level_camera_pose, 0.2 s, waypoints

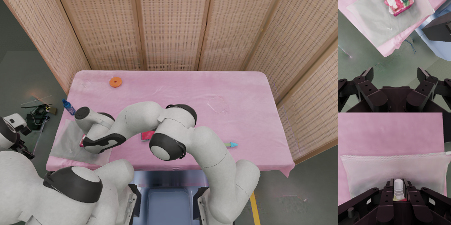R -368 1084 438, -1 100 -2, -18 -2 -98, 16. L -601 840 305, 0 100 0, 74 0 -68, 85. Camera 1131, 1 86 51, 100 -2 0
R408771360499600498482498402016 L350710326500600500574500432085

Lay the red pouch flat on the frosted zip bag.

R406773361500600500480500402000
